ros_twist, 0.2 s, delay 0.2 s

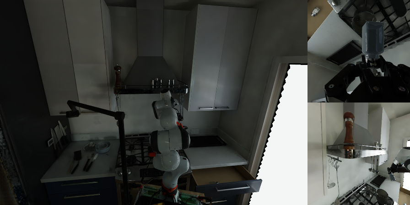R 420 37 526, 45 -17 -88, 39 92 2, 35. Camera -803 -41 1051, 94 20 -29, 21 -98 1

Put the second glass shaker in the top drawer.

twist: {linear: {x: 0.021, y: -0.081, z: -0.117}, angular: {x: 0.01, y: 0.26, z: -0.26}}
gripper: {position: 0.000}
